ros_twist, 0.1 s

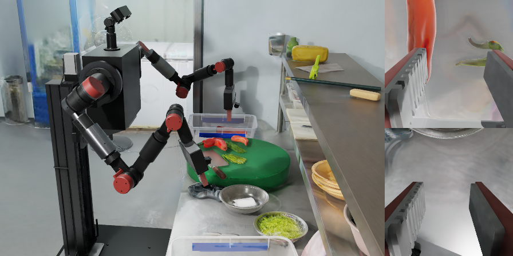R 409 -330 144, 31 14 -94, 42 -91 0, 29. L 482 439 133, 3 7 -100, -6 -100 -7, 36. Camera 527 -1774 875, -10 93 -34, 99 11 0

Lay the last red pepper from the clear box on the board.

right_twist: {linear: {x: 0.000, y: 0.000, z: 0.000}, angular: {x: 0.00, y: 0.00, z: 0.00}}
right_gripper: {position: 0.028}
left_twist: {linear: {x: 0.032, y: 0.097, z: -0.056}, angular: {x: 0.16, y: 0.09, z: -0.17}}
left_gripper: {position: 0.035}
